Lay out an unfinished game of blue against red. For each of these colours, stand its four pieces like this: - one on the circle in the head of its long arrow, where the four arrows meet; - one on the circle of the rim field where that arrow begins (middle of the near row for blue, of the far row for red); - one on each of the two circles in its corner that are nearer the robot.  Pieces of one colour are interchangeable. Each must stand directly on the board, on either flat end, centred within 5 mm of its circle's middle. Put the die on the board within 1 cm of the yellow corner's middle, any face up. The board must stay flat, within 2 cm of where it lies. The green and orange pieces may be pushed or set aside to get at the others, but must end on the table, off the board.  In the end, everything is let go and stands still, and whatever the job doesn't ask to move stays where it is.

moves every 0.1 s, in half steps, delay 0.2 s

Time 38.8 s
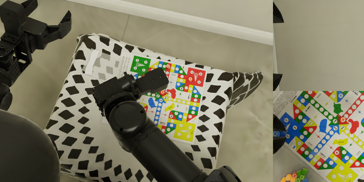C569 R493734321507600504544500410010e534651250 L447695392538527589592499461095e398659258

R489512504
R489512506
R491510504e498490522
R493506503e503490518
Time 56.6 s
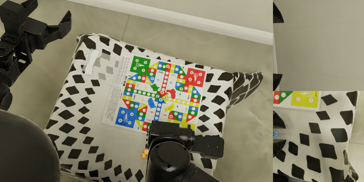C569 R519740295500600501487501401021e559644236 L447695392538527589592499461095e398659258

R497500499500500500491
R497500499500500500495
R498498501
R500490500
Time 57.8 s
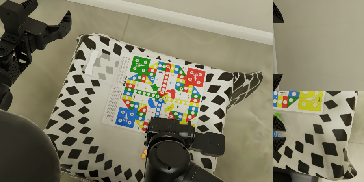C569 R518733295500600501487501401010e561643237 L447695392538527589592499461095e398659258

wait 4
R498498505499488492500
R493496509499476485500
R487496516500468483500
R485496516499466481500
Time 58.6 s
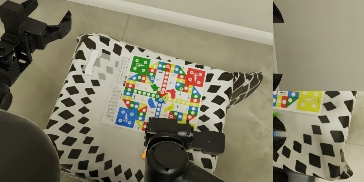C569 R519733295504600500492500400010e561642238 L447695392538527589592499461095e398659258

R485496516501466480500
R483498517503466480500
R485498516503466480500
R483498517503466480500
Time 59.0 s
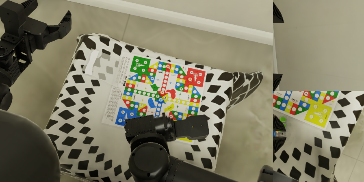C569 R516731298518598503516501401010e558641247 L447695392538527589592499461095e398659258

R485498518506466481500
R483500517508466482500e483488540
R485500516508466482500e483486540
R484496519510464481500
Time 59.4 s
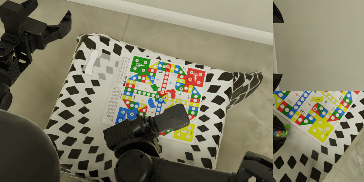C569 R513731302529595513539500408010e554641254 L447695392538527589592499461095e398659258

R485498518510466481500
R485500516511466483500
R485500516513466484500
R485502516513466484500
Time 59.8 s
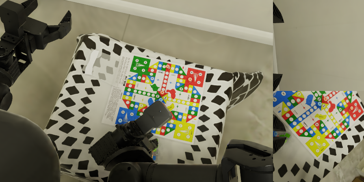C569 R510730306536589528560500420010e551639260 L447695392538527589592499461095e398659258

R484502515513466484500
R485500516514466486500
R483502517515466488500
R484502519517466487500
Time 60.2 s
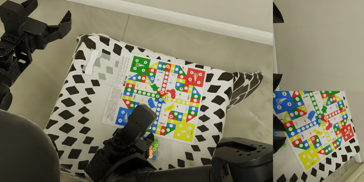C569 R507730309537581546578500437010e549639262 L447695392538527589592499461095e398659258

R485502516517466489500
R484502515517466489500
R485504516518468491500
R483504517519466493500
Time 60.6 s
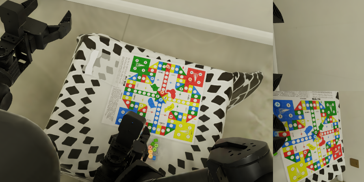C569 R504730313529571563591500458010e548638262 L447695392538527589592499461095e398659258

R485506516519466493500
R487506516519468493500
R487506516519468495500e509512478
R483508513518468497500e509514473
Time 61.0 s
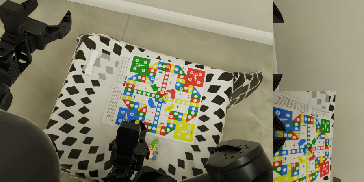C569 R500730317513559580599500483010e548639261 L447695392538527589592499461095e398659258

R493514511518470497500
R492512514516472498500
R498510507510482498500
R496508506511484500500
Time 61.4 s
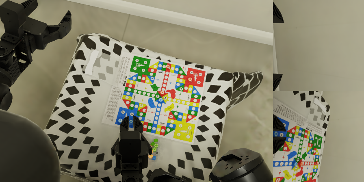C569 R497731320496548587600500504010e549641258 L447695392538527589592499461095e398659258

R489510506513480501500
R493514505513478501500
R494512502511482500500e491520471
R498512501509486501500
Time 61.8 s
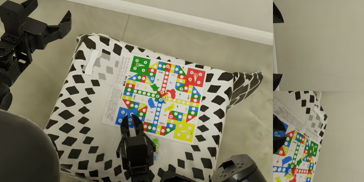C569 R495732322483540590598500518010e547644255 L447695392538527589592499461095e398659258

R503508501504494500500
R507504502
hold
hold
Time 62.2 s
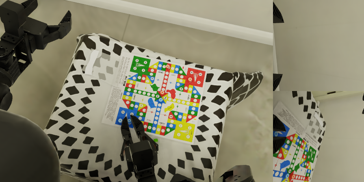C569 R495734321475536590596499527010e546647251 L447695392538527589592499461095e398659258

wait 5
R500506500
R500510500
R500508500
R500506500
R500502500500500500508
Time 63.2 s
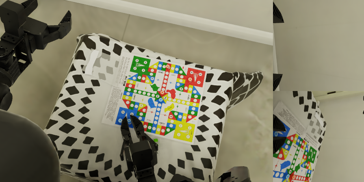C569 R495735322475536590596499527010e545647250 L447695392538527589592499461095e398659258

R502500499500500500508
R503496501500500500506
R502492499
R502480499
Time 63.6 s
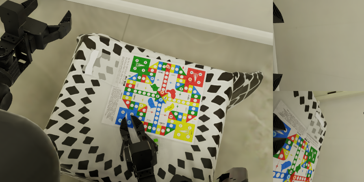C569 R494736322475536590596499527015e545647250 L447695392538527589592499461095e398659258

R502470499
R504476499493512498500e534478511
R506486493486524497500e526482507
R504488488481530501500
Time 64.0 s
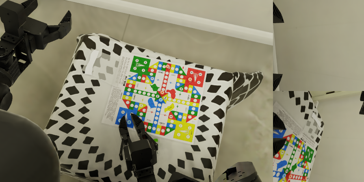C569 R495731322479537590597498523017e548644253 L447695392538527589592499461095e398659258

R507490489481532501500
R510492486481532501500
R507494485481532501500
R507494485480532503500
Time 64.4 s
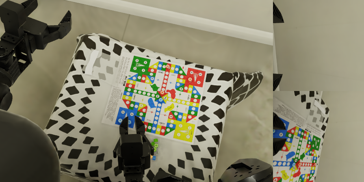C569 R497730319497548588600499503017e551642254 L447695392538527589592499461095e398659258

R505496485481532505500
R503496486481532505500
R503498486481532505500e496510489
R504498483481532507500e496512482
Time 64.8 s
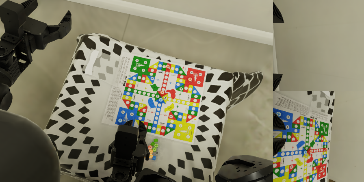C569 R500730316517560578598499479017e551642255 L447695392538527589592499461095e398659258

R510500481482534509500
R511500483482534509500
R509502484483534511500
R504500483485534512500
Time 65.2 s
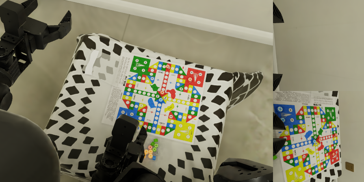C569 R502730312531571563590499457017e549644254 L447695392538527589592499461095e398659258

R506500483485534512500
R506502483486532514500
R507502485486534514500
R508502482487534516500
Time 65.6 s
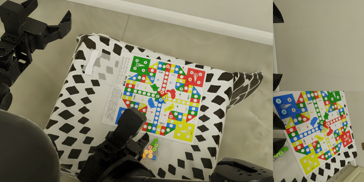C569 R504730309538580546577500436017e547645253 L447695392538527589592499461095e398659258

R505502485487534518500e497510482
R507502485489534517500e499510481
R513504482489534517500
R510504481489534517500
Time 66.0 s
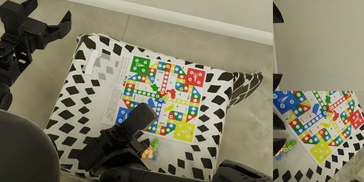C569 R505731305538588528559501420017e546646251 L447695392538527589592499461095e398659258

R511504483491534516500
R509504484492534518500
R511504483493534520500
R511504483494534519500
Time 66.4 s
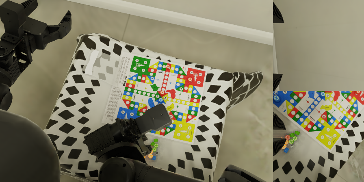C569 R507732302531594513538500408017e547647248 L447695392538527589592499461095e398659258

R511504483496534518500
R509504484497534520500e516498485
R510504486498532518500e518496487
R509500495500520511500
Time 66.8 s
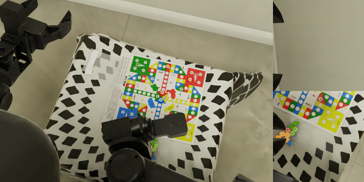C569 R508733298519598503514500401017e548648244 L447695392538527589592499461095e398659258

R505502492500518511500
R506504487501524515500
R508504488500522513500
R507504489500522513500e512498481
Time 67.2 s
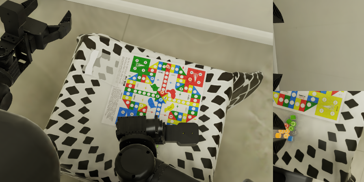C569 R509733296510600500497500400017e551648241 L447695392538527589592499461095e398659258

R505504492503526514500e511500477
R506502493501516508500
R502500495
hold
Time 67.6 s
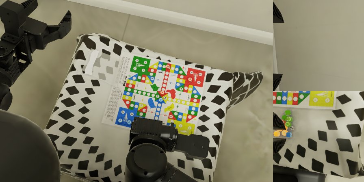C569 R510734295501600501481501402017e552648236 L447695392538527589592499461095e398659258

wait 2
R514506497
R526510495
R526514495
R519514495
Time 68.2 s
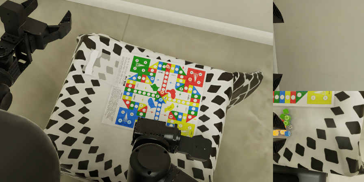C569 R512735294500600500480500402017e553648235 L447695392538527589592499461095e398659258

R511514496
R506514498
R500512500
R497510499
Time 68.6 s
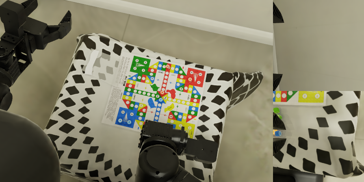C569 R515737293500600500480500402017e555648233 L447695392538527589592499461095e398659258

R497508499
R497506499
R498504501500500500494
R498504501500500500494
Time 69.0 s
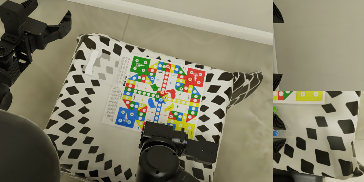C569 R515739293500600500480500402017e554648233 L447695392538527589592499461095e398659258

R498502501500500500491
R499500498500500500494
hold
R499500498
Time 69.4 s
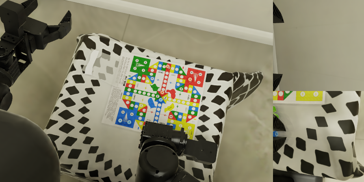C569 R515739293500600500480500402010e554648233 L447695392538527589592499461095e398659258

R500490500
R500482500
R500468500
R501458502
R501472504
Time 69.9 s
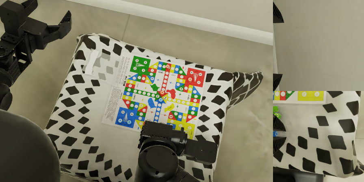C569 R515737293500600500480500402010e554648233 L447695392538527589592499461095e398659258

R501490504
hold
hold
hold
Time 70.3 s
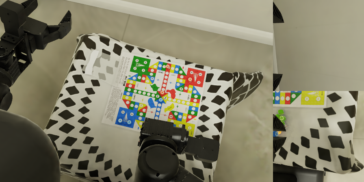C569 R515733293500600500480500402010e556647234 L447695392538527589592499461095e398659258

R501498504499488492500
R501496508498476484500
R499496513499468481500
R497496516499466479500
R500496517500466478500
R498496518502464478500
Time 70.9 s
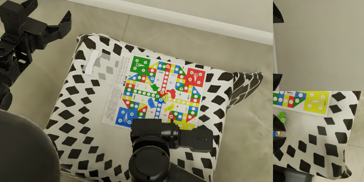C569 R516732295511599500497500400010e556645240 L447695392538527589592499461095e398659258

R497498516502466478500e495484549
R496498517503466480500e493482550
R499496520505464479500
R500498517507464478500
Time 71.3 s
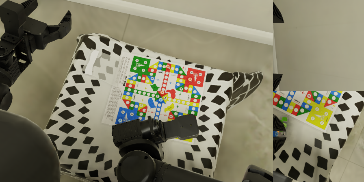C569 R515731298526596506521501402010e554643248 L447695392538527589592499461095e398659258

R499498515507466480500
R499500515507466480500
R498500518509466479500e492490529
R497500516510466481500e491490527
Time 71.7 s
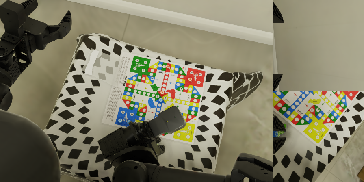C569 R515730302537591519545501410010e553641254 L447695392538527589592499461095e398659258

R498498518513466482500
R500500517513466482500
R497502516513466484500
R498502518515466484500
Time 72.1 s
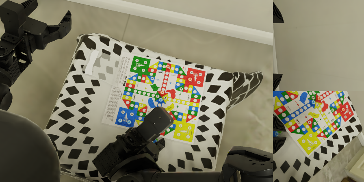C569 R515730306542582538567500426010e552640257 L447695392538527589592499461095e398659258

R497502516516466485500
R497502516516466485500
R499504515517466487500
R499506515519466489500
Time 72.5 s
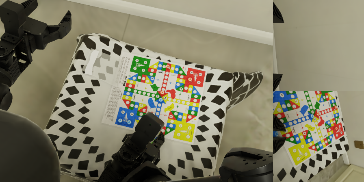C569 R515730309539574555581501442010e552639258 L447695392538527589592499461095e398659258

R499506513519466489500
R502508512517468489500
R502510512518468491500e510510475
R504510511521468492500e510512469
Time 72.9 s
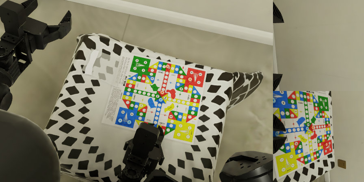C569 R513730313528562573593501464010e553640257 L447695392538527589592499461095e398659258

R507514508519470493500
R504512509519470495500
R506510504512482498500
R504512500512482498500
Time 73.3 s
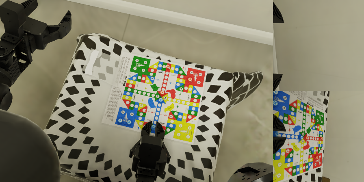C569 R513731316511549587599501487010e554642252 L447695392538527589592499461095e398659258

R497512503517472500500
R502514499512480498500
R504510499507488497500
R494506502509486501500
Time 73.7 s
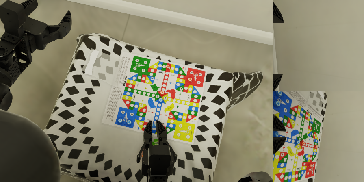C569 R513733317497540592600500503010e553644248 L447695392538527589592499461095e398659258

R500506500506492500500
hold
R496498501
hold
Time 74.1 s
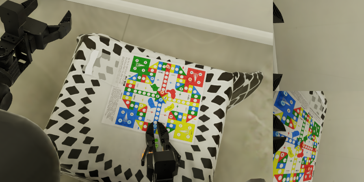C569 R513734317491536593599499510010e551646246 L447695392538527589592499461095e398659258

hold
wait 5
R500506500
R500510500
R501510497
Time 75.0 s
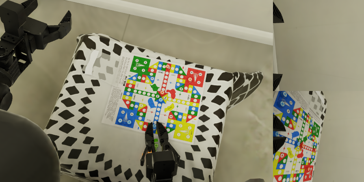C569 R513734317491535593599500510010e550647246 L447695392538527589592499461095e398659258

R501506497
R502504499500500500508
R503502501500500500508
R502498499500500500506
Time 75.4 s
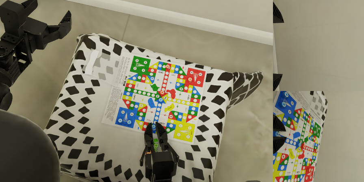C569 R512736317491535593599500510011e549648245 L447695392538527589592499461095e398659258

R502494499
R502480499
R506468498
R507470478489494498500
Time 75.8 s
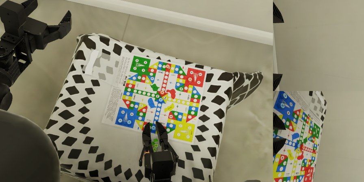C569 R512734317490535593599500510017e550646246 L447695392538527589592499461095e398659258

R510476458480486497500
R516486441475484496500
R515496430475482496500
R510500447482488496500e546464485
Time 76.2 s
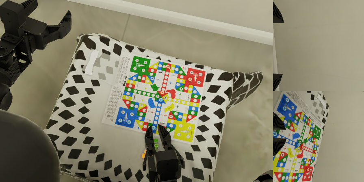C569 R513729312486543589599499516017e561638250 L447695392538527589592499461095e398659258

R511504455485490495500e538472482
R508506459486490497500
R512508459486490497500
R513506465489494498500
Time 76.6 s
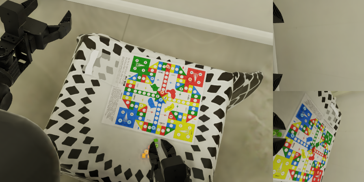C569 R515730301479555581597500526017e570630248 L447695392538527589592499461095e398659258

R509504479493496498500
R506508481492496496500
R508508482492496496500
R507508480493496498500
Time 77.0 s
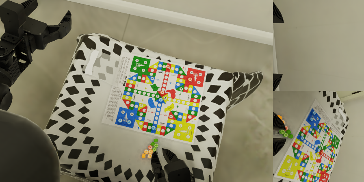C569 R516730295476561576595500531017e573626248 L447695392538527589592499461095e398659258

R508508482494496496500
R506508483494496496500
R507506485493496498500
R508506486493496498500
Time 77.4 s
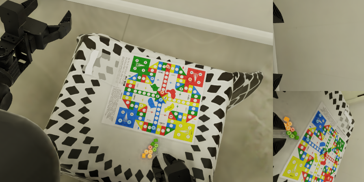C569 R516732292474564572594500534017e575625248 L447695392538527589592499461095e398659258

R507504491
R505502496
R505504496
R505504496
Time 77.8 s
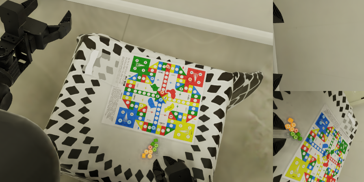C569 R517732291473566570593500536017e575623248 L447695392538527589592499461095e398659258

R505502496
R505502496
R503502497
hold
hold
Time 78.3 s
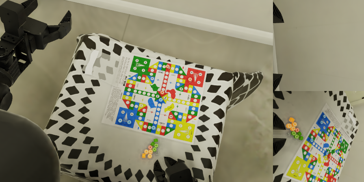C569 R517732290473567570593500536017e575623248 L447695392538527589592499461095e398659258

R493506522507498502500
R487512545513496506500
R482512549517494506500
R489514538517494504500
R493516515510494503500
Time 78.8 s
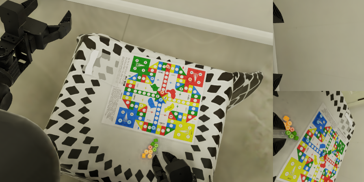C569 R516734295471562573593500537017e573626249 L447695392538527589592499461095e398659258

R496514506
R496510501
R495508504
R497506503
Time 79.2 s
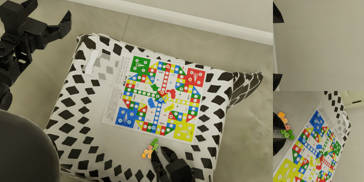C569 R515737298468558575592499540017e569631248 L447695392538527589592499461095e398659258

R497502503
R497500503501500502492
R497500503501500502492
R496498501500500500485
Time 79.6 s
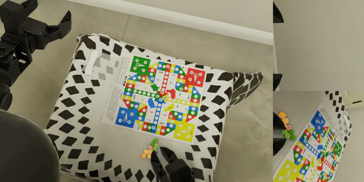C569 R515738298467558575592499540016e569632248 L447695392538527589592499461095e398659258

R494498502500500500489
R496498501500500500494
R498498501500500500494
R500490500500500500494
